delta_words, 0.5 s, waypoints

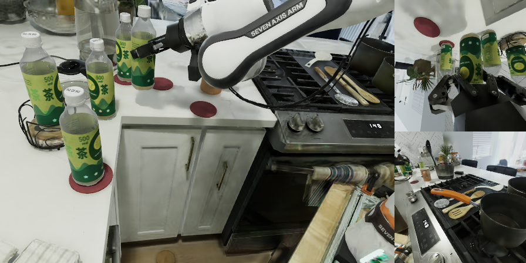R -105 282 652, -76 54 36, -45 -2 -90, 62. Camera 461, 10 63 77, 99 -15 0

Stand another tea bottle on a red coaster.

R right 61 up 22 away 34 tipnear 33 cw 21 tipleft 4 close 40
